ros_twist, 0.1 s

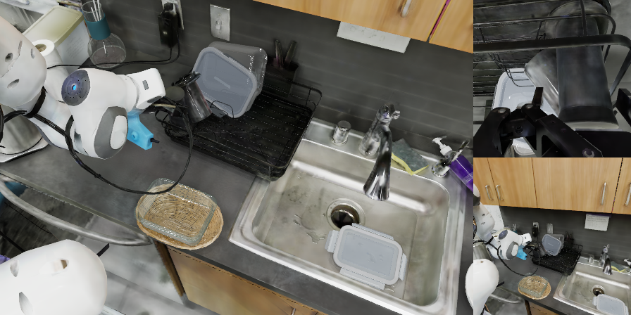R 614 142 281, 67 -15 -73, 21 98 -1, 78. Camera 28 -276 1016, 54 22 -82, 37 -93 0

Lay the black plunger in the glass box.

twist: {linear: {x: 0.000, y: 0.004, z: -0.001}, angular: {x: 0.00, y: 0.00, z: 0.00}}
gripper: {position: 0.078}
